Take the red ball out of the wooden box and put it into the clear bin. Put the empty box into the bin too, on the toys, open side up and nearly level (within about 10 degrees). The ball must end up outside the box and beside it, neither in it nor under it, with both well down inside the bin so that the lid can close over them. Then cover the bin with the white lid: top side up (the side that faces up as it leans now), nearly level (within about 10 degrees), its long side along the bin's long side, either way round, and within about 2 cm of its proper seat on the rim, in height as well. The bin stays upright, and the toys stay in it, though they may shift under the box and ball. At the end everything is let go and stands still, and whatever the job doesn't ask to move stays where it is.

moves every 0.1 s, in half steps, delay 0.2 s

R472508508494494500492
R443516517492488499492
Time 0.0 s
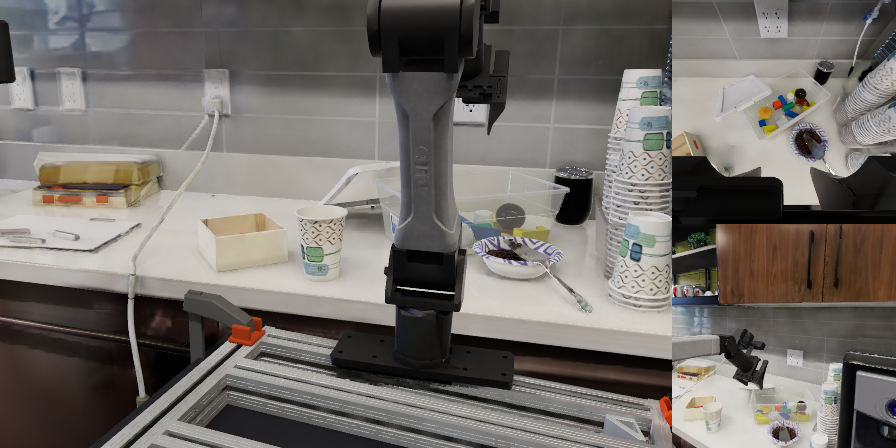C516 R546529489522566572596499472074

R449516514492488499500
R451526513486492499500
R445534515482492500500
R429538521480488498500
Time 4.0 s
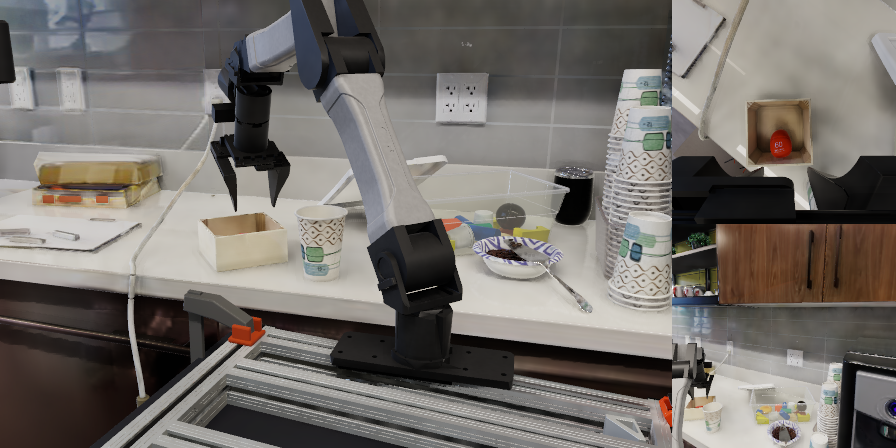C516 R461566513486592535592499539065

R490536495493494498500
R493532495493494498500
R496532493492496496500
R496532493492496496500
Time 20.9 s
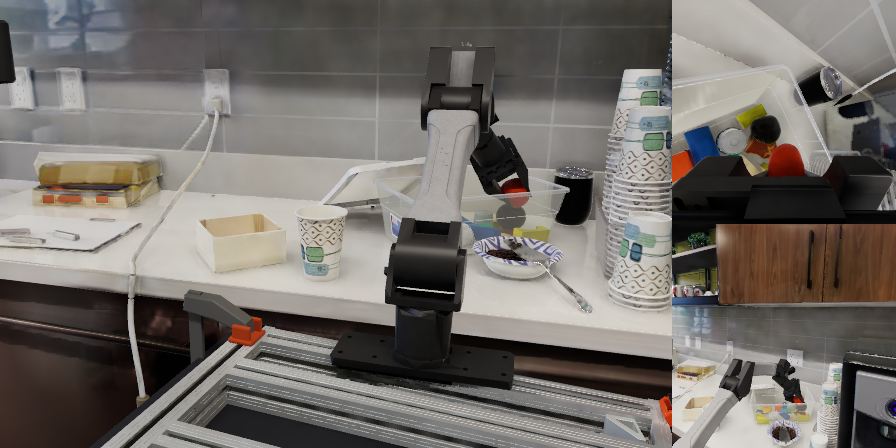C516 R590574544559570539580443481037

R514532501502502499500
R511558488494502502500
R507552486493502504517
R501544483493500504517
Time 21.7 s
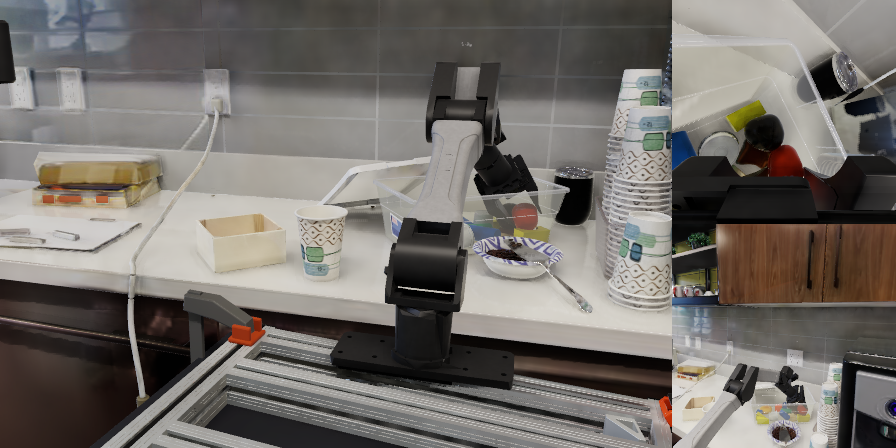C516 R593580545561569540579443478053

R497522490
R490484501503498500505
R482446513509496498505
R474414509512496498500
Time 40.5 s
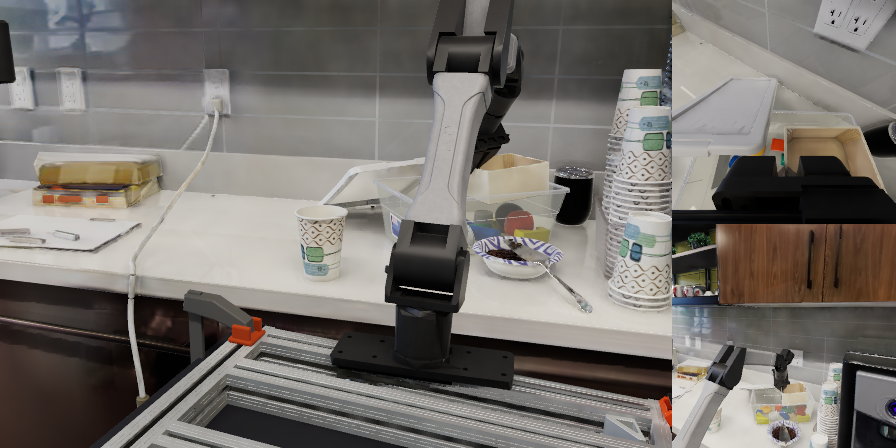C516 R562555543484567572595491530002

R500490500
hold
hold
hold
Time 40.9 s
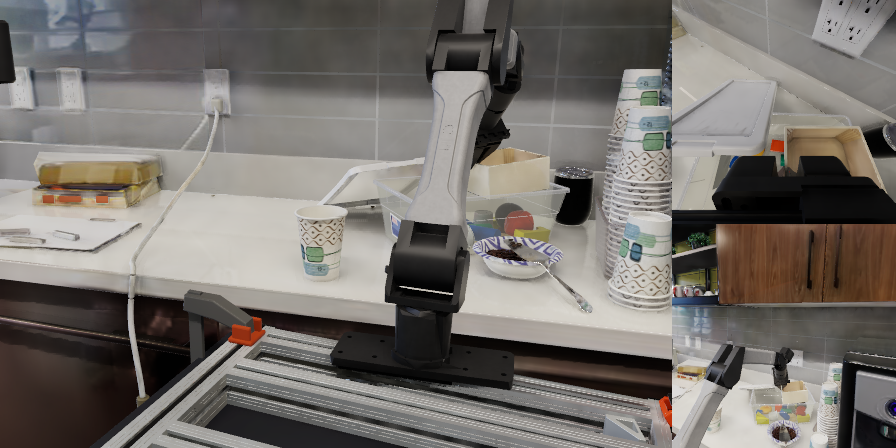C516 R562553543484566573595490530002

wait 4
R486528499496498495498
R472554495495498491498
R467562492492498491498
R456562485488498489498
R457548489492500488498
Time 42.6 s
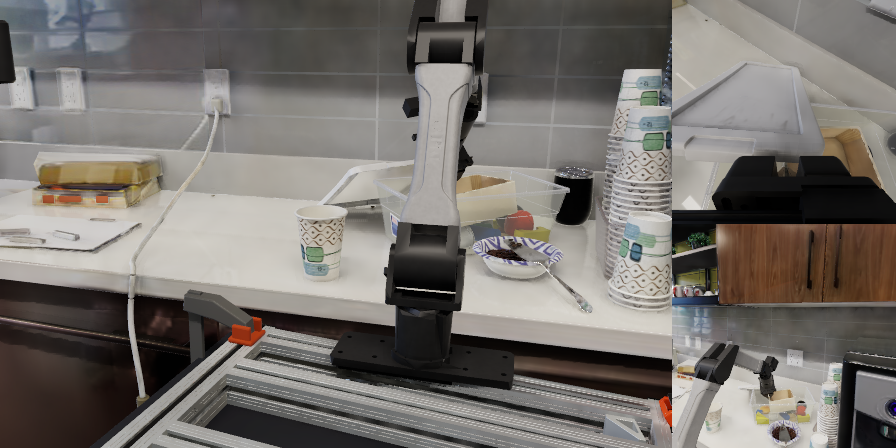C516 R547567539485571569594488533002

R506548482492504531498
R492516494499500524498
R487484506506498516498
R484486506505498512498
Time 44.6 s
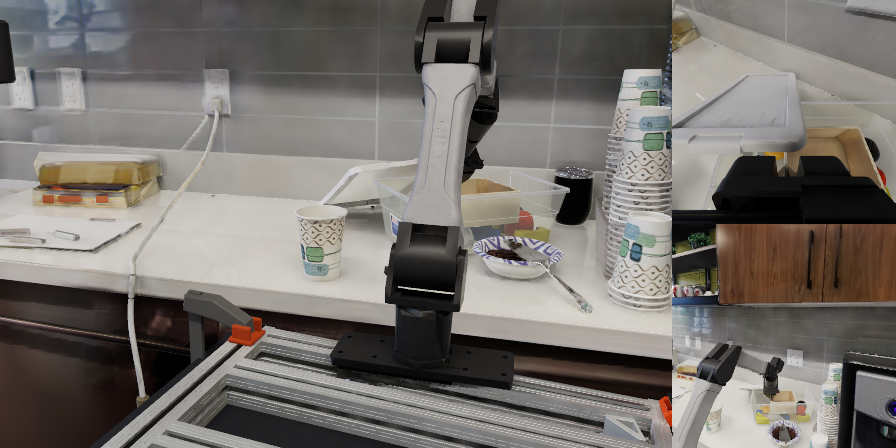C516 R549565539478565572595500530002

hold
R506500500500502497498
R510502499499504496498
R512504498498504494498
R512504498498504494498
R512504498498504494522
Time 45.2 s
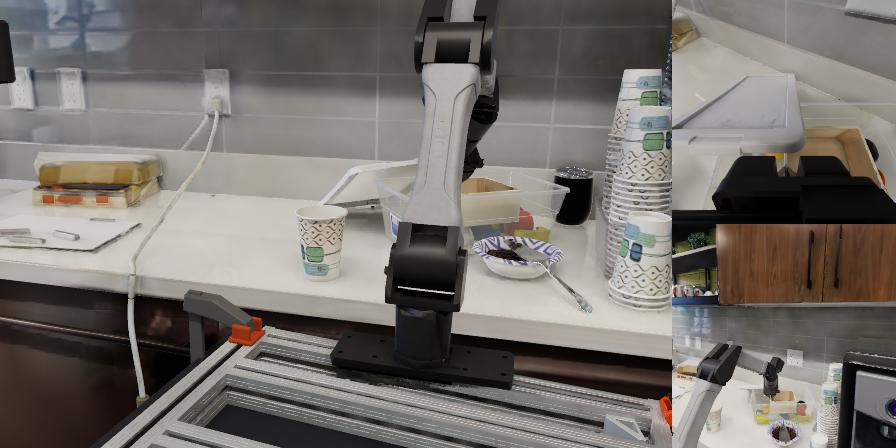C516 R549564539478565572596500530002

R512504498498504494522
R509504498499504496518
R509508495
R508514494495504497500
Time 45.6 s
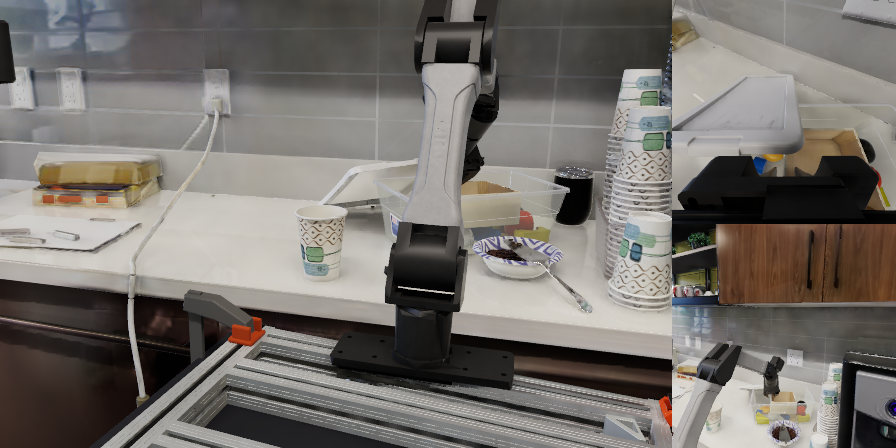C516 R549563540479564573596498529025

R504518492495502497500
R504516492
R505494475494500502506
R509472458494500505506
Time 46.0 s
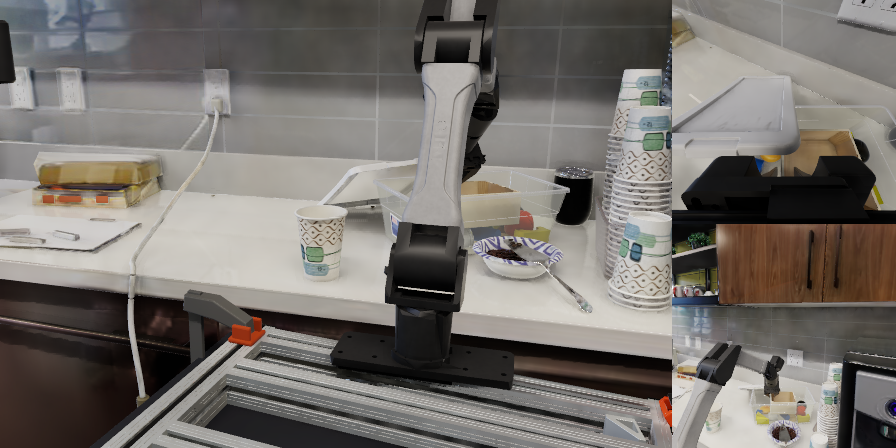C516 R550563540481565574596496528024

R515438453496504511519
R522410458503508516515
R519412463504512526507
R511420467501516536500
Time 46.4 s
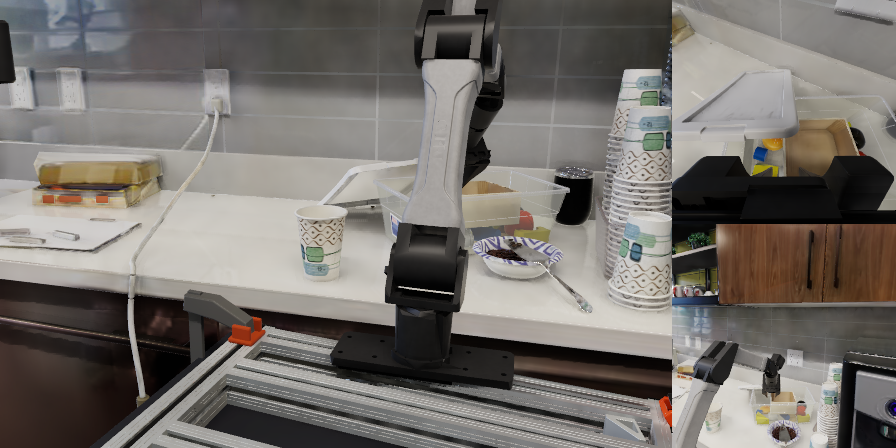C516 R553557532481569570597501525048

R500436469498518544500
R494448471496518548500
R483468477495516544500
R476484481494514539500
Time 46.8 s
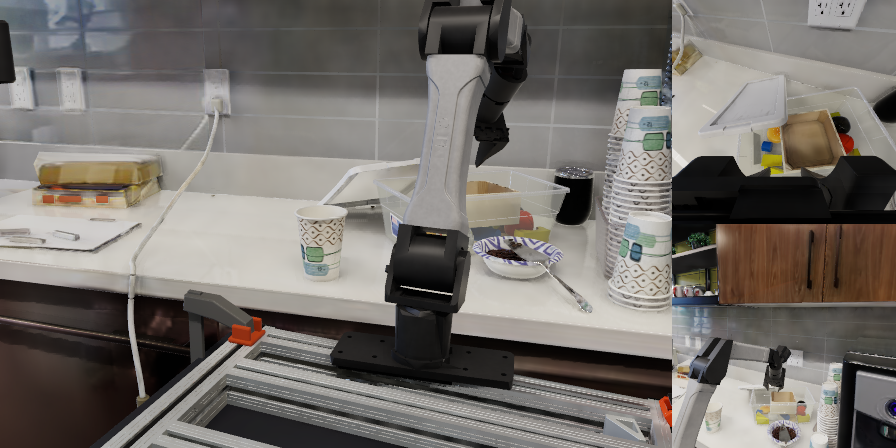C516 R556547525477567570597517515045

R470494481491512536500
R469502479490512535500
R455506484490514540500
R439508487488516547500
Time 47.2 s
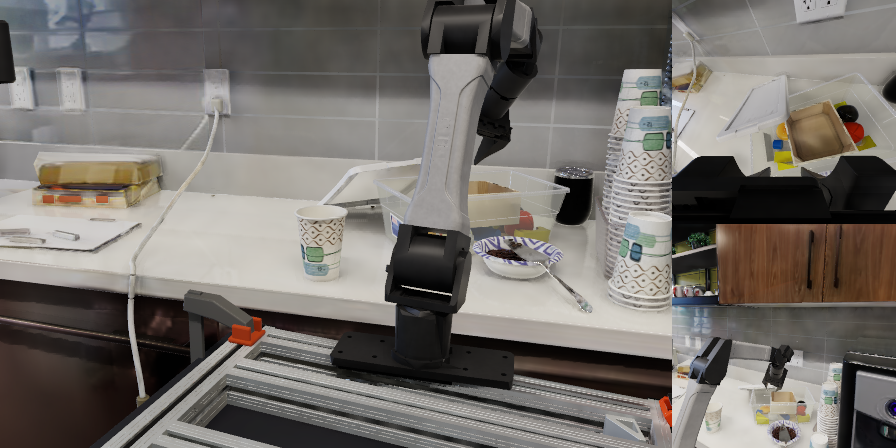C516 R553545523473566570595531508045

R428514490484520553500
R427518491484522555500
R423518492483522557500
R421518491483522557500
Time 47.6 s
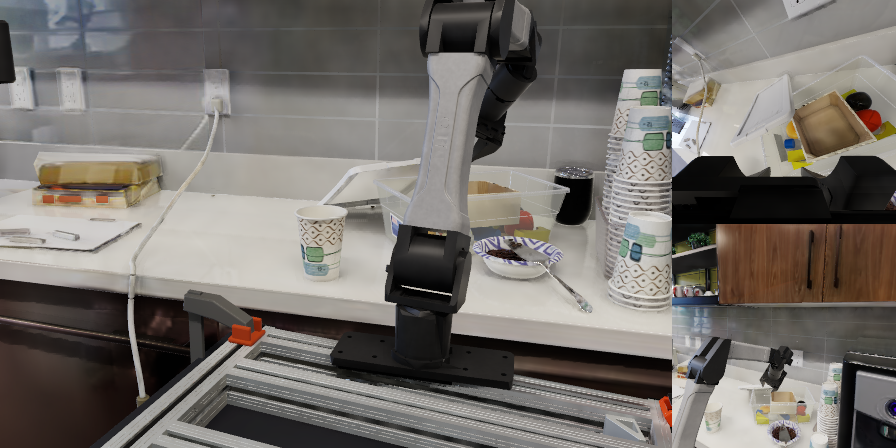C516 R548545523468563571588548497045

R423516490483524557500
R423514487481524558500
R425514485480524559500
R426514487478522558500
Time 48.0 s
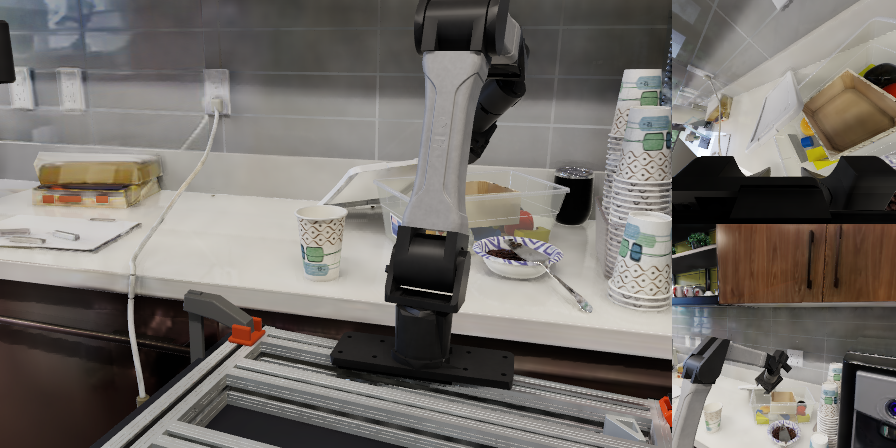C516 R539547523464558573574565484045

R426516487478522558500
R426516487478522558500
R426516484477524559500
R429516484477524559500
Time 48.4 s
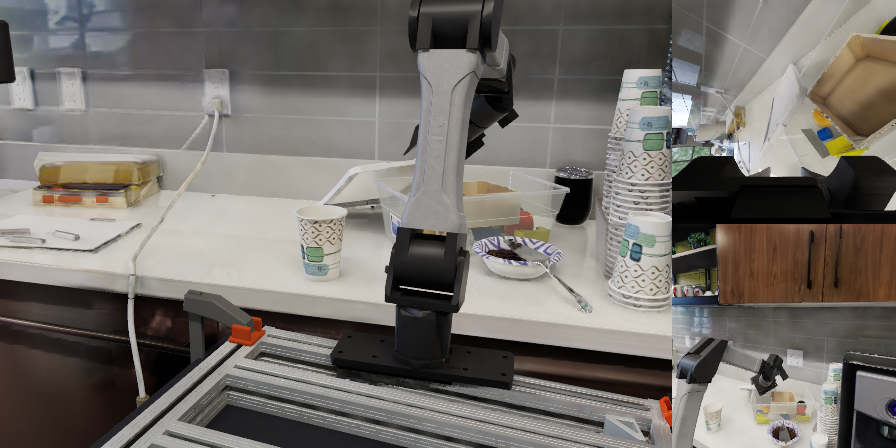C516 R530548524460553575555579473045

R431536490471524559500
R434556496466522558500
R451554495469514544500
R466548513475510532500
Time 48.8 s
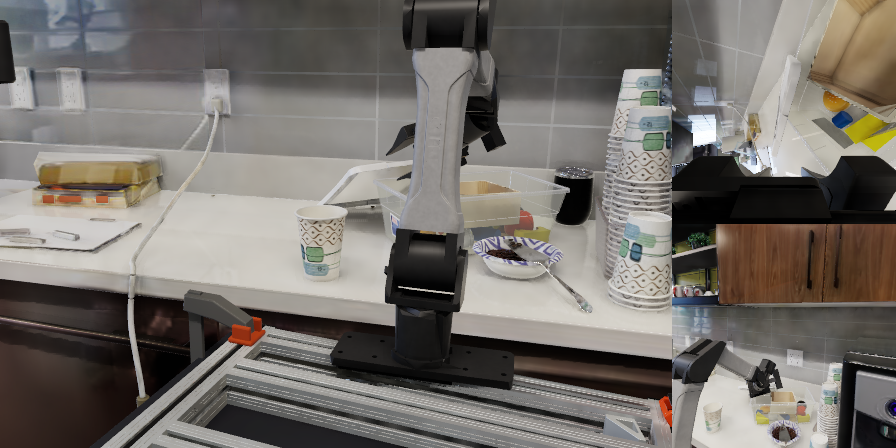C516 R521549524457547577532588464045

R478544527481506521500
R480540535487504516500
R485526541493502511500
R491516539496502508500
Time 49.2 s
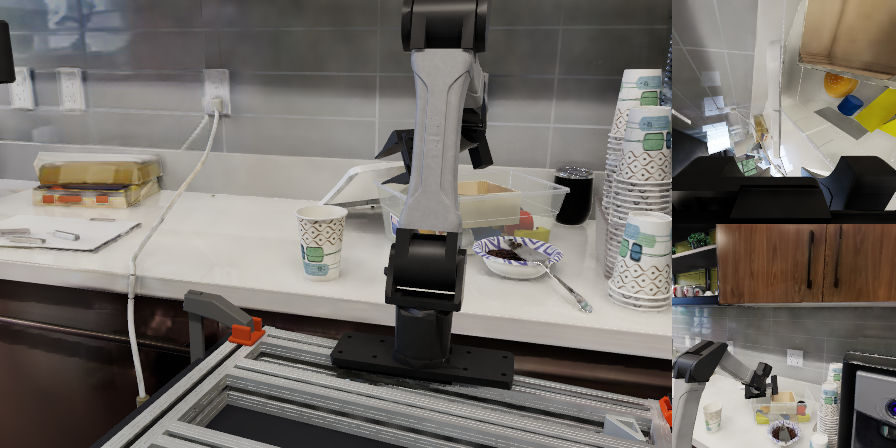C516 R517552527455547576521588458045

R495518528495502507500
R495508512497502505500
R496496501498502504500
R496498498
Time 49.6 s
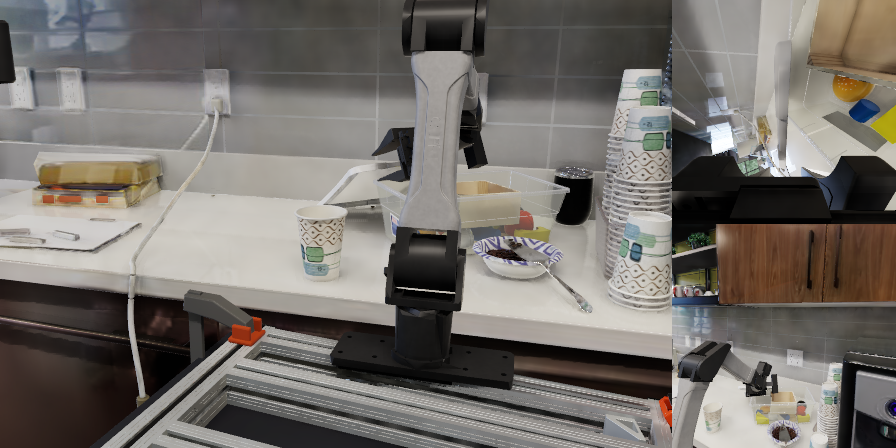C516 R517551531455545577520589459045

R496500498
R494500500
R494498500
R496500498
R494500500
R496500498
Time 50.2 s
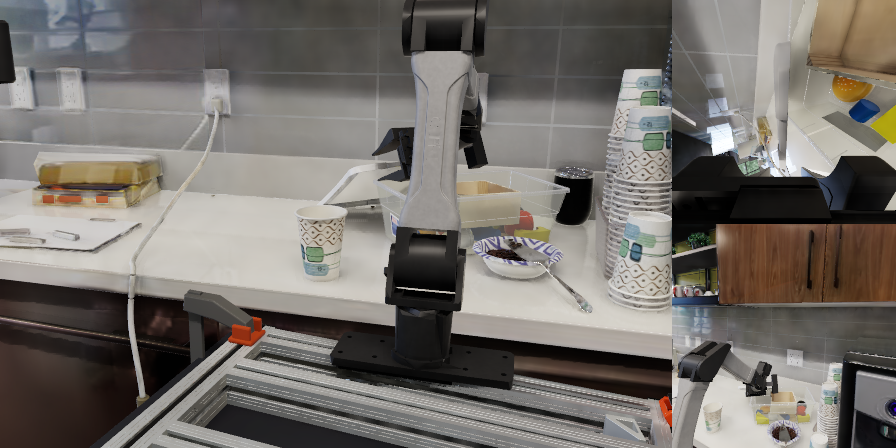C516 R517551531455545577519589459045

R496500498
R496500498
R496500498
R496502498
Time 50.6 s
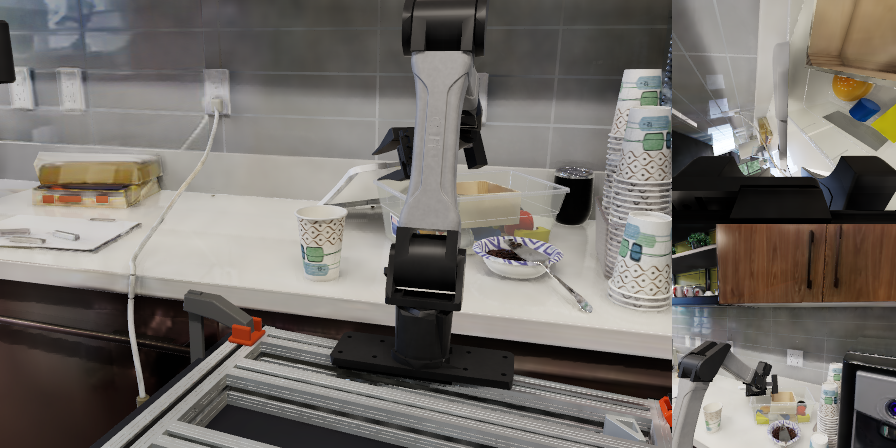C516 R517550531455545577518589459045

hold
hold
hold
R494522518496498498500
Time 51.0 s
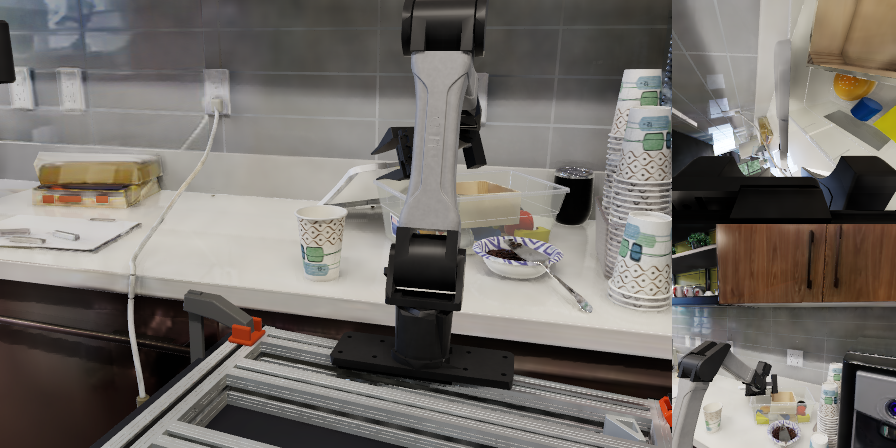C516 R516550531455545577518589459045

R490542540493496498500
R491544542493496498500
R495554546492500499495
R498554544492502499495
R501546544496502498500
R500538540
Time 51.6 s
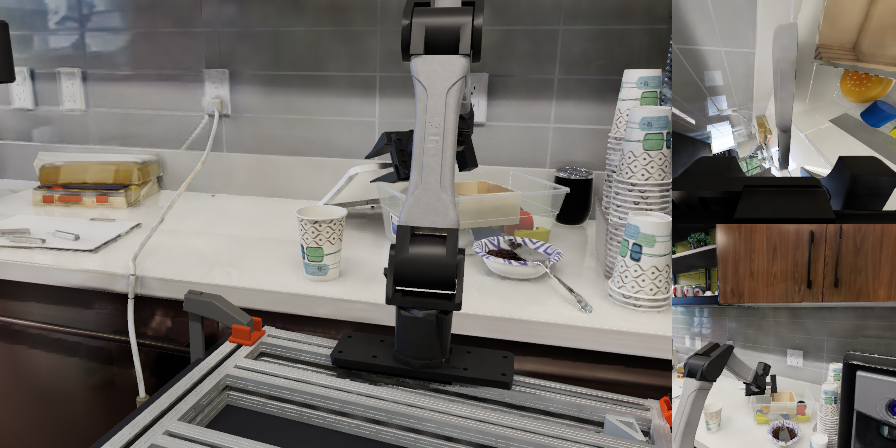C516 R513554537453546575520589458038

R505512525499502498479
R507490515503504497479
R508490512503504497473
R508496509500504497486
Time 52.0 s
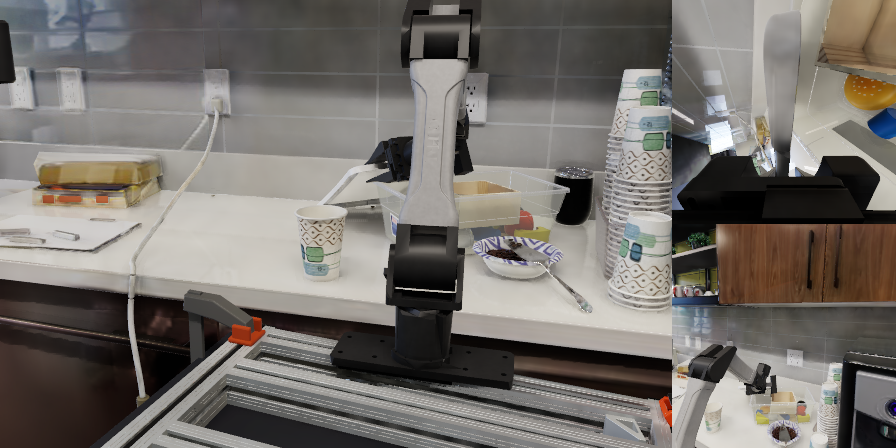C516 R513555540453545576520589459014

R506496508500502497489
R506498508500502497489
R506498508500502497490
R515494495504508505490
R523492483509514511490
R519476470517516517490
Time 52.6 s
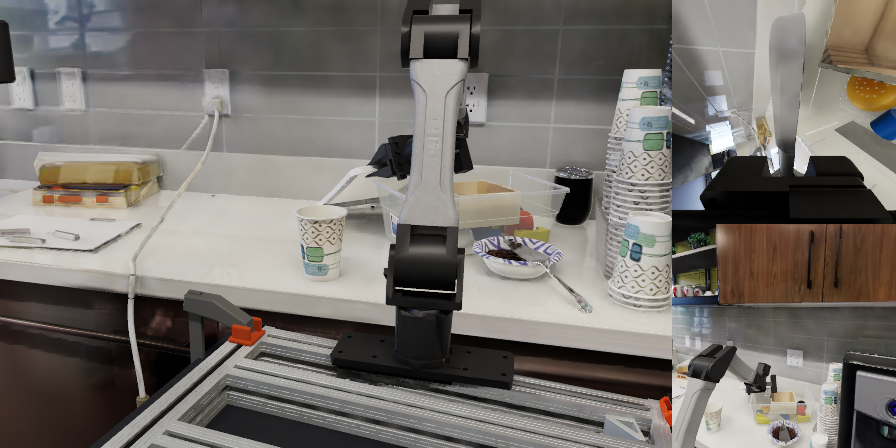C516 R513554540453544577520590460011

R517464462520516520490
R513450457525516520490
R507442452528516521490
R494442447527514519490
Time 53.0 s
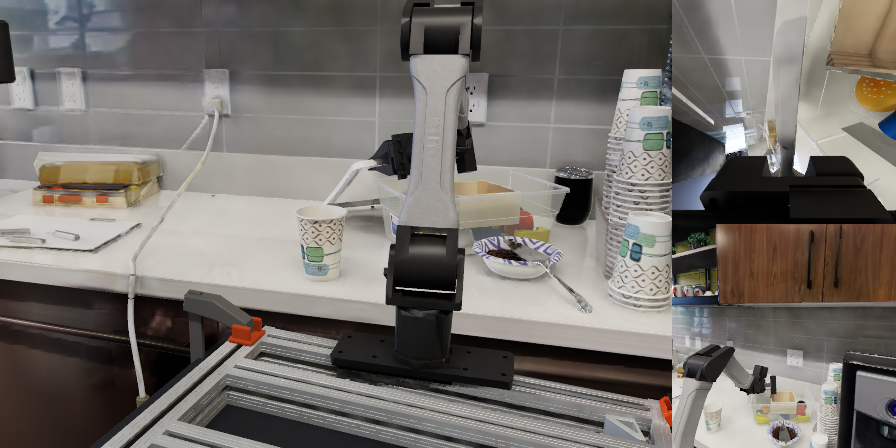C516 R514548537457527586512596475011

R485444445528514518490
R491454452524524513490
R500464463520532512490
R512482480509540508490
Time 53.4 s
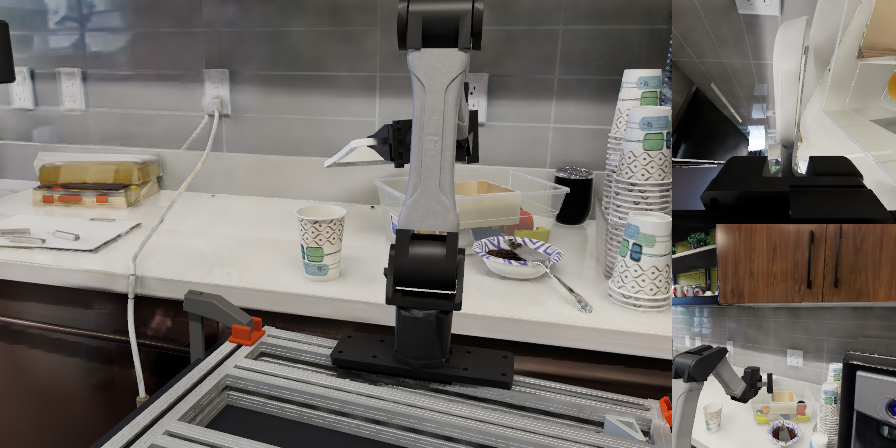C516 R513535528463505593505600497011

R526492494505548506490
R534500503503554503490
R538502504501556502490
R541502505500558500490
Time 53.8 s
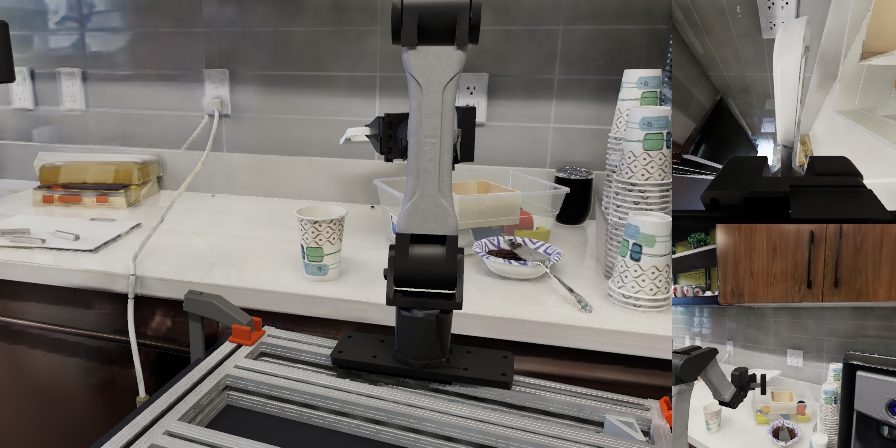C516 R512532526479499598502600502011

R545500504502558499490
R545502516500560500490
R546508532499560498490
R545510535499560498490
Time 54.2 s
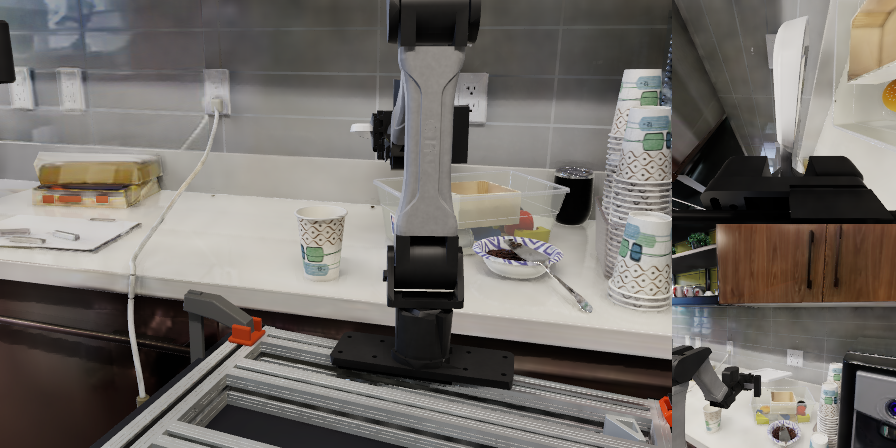C516 R515531527504498600502600502011

R545510541497560497490
R545514546497560497490
R544516549496560498490
R543520553495560497490
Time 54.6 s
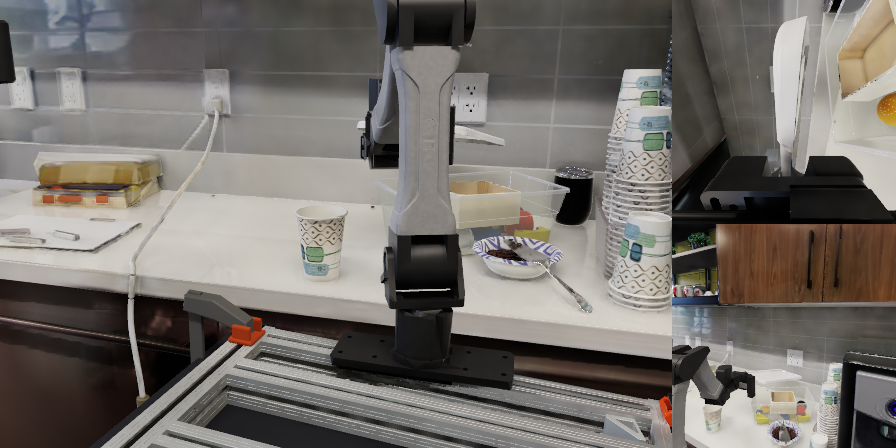C516 R518530532533497594502600502011

R540522553493560498490
R537524553493560498490
R537524550493560498490
R536526548493558498490
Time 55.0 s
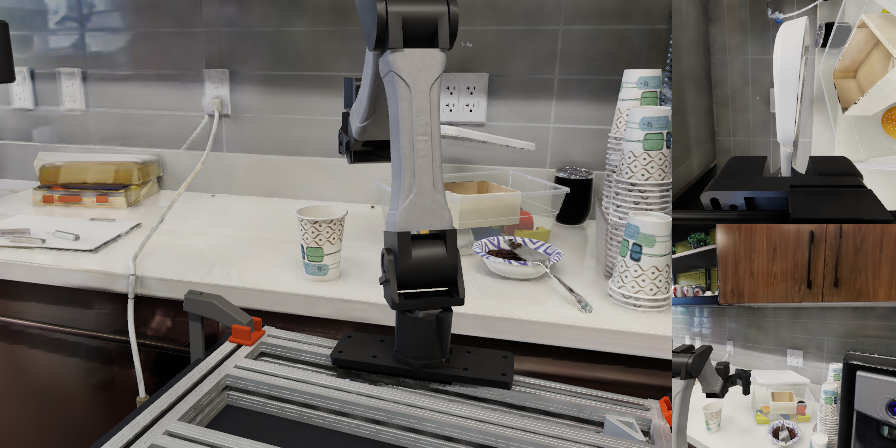C516 R522530542557498582502600501011

R535528544493556498490
R542538530493548501490
R545548516493538501490
R546550511494530502490
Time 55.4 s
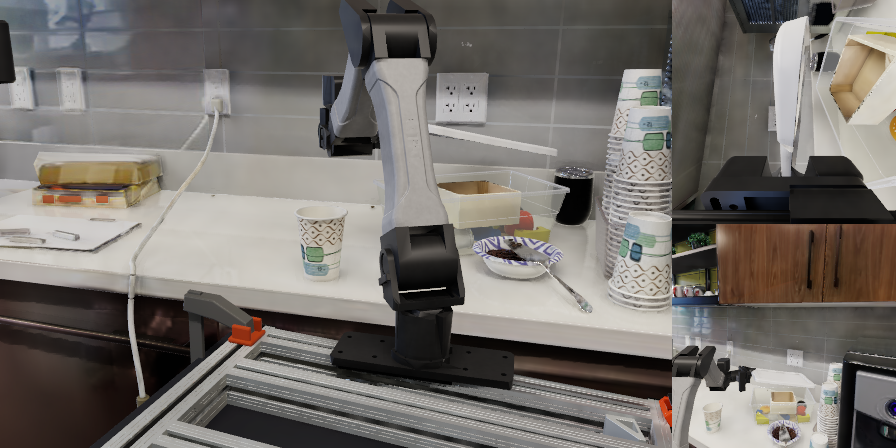C516 R525531550577499564502600499011

R533544508494520502490
R517512501500510503490
R506482495507504502490
R503480497507502502490
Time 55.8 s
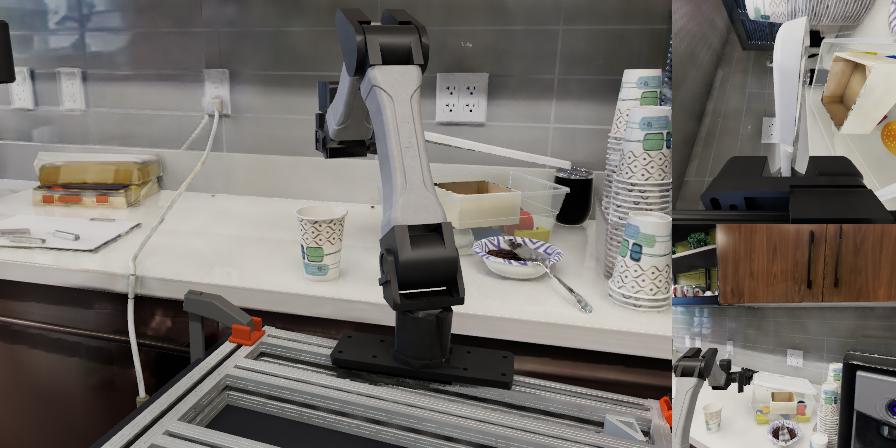C516 R528535550583502556501600496011

R504482499
R507482499
R507484499
R504482499
R504484499
R503484500
R503486500
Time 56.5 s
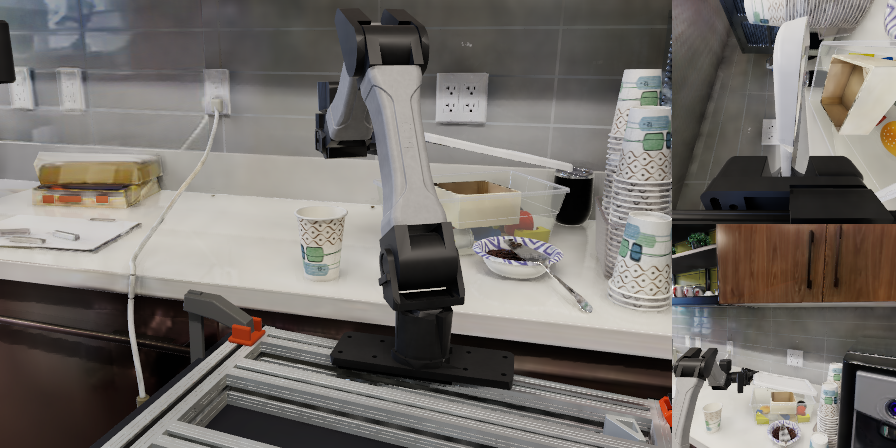C516 R529535550583501555500600497011

R503490500
R501492502
R501494502
R501496502
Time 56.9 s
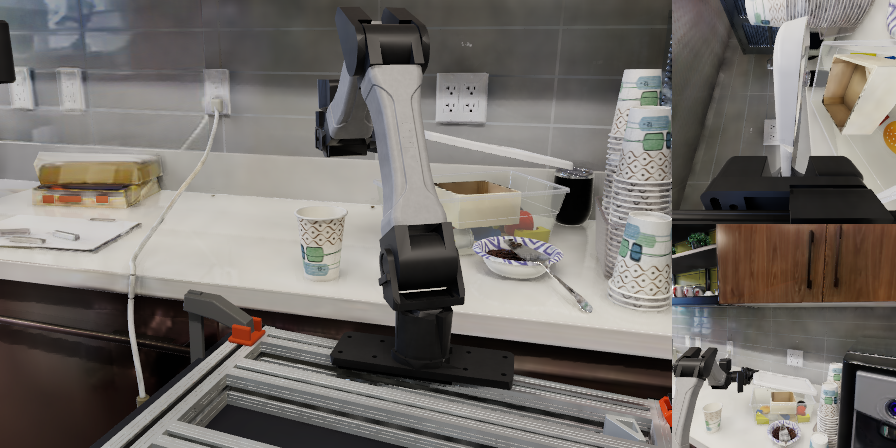C516 R529534549583501555500600498011

hold
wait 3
R505530506496502498490
R506558513493504498490
R509574516490504498490
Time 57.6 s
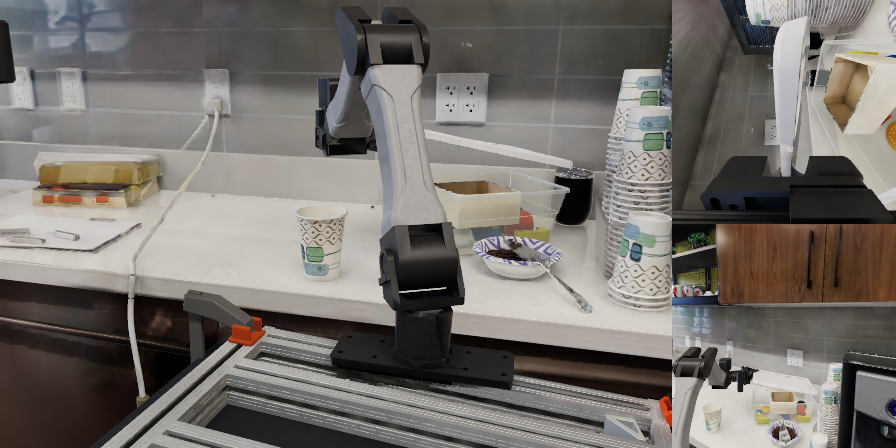C516 R529532550583500555499600500011

R509598516485504497490
R509610513482504497490
R508616504480504496490
R506620492478504495490
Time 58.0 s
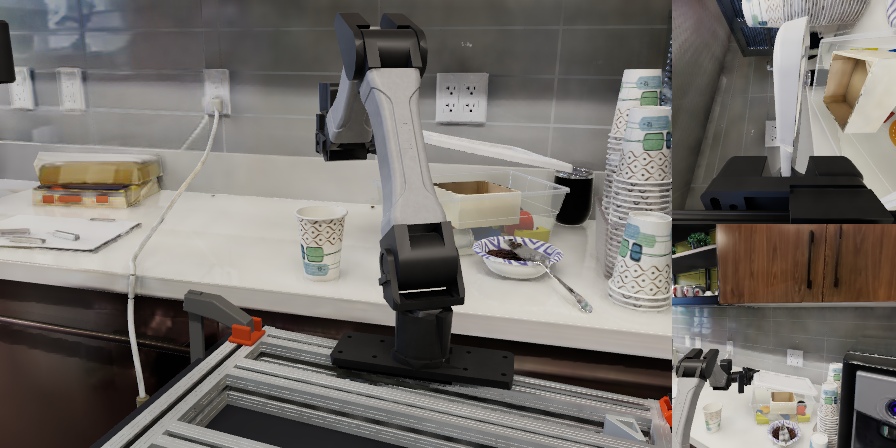C516 R530537551584500554499600501011

R494616490478500495490
R481616487478498495490
R480618486478496495490
R481620484478498495490
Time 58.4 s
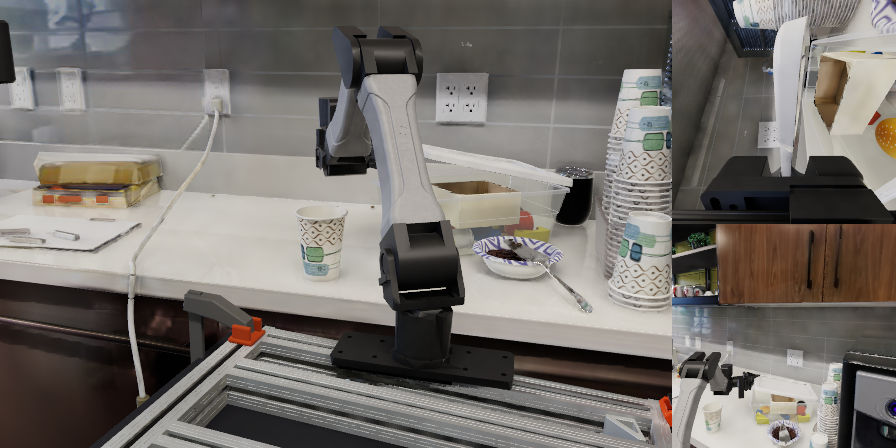C516 R530542551585500553499600501011

R487574490486498496490
R492530494493498498490
R493528495493498498490
R492532496490498498490
